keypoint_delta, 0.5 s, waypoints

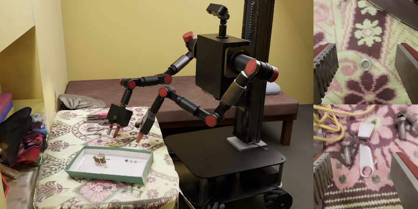R -246 813 1753, -36 86 -35, -70 0 71, 44. L -97 814 1700, -45 89 2, 3 -1 100, 44. Camera 855, 0 34 94, 100 0 0

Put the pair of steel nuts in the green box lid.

R487521480447476501483476479 L505528497497498481499497515
